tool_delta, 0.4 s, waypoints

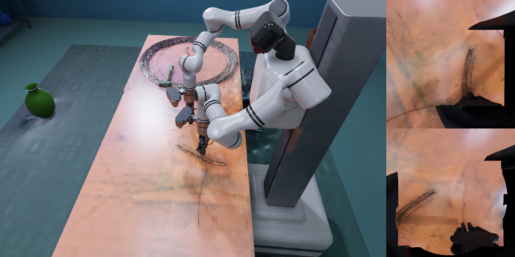R -12 892 927, 0 100 0, -39 0 92, 11. L 46 892 726, 0 100 -1, 43 1 90, 1. Camera 930, 0 71 70, 100 0 0

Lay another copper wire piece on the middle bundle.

R500501501500500499501 L501501500499500502499
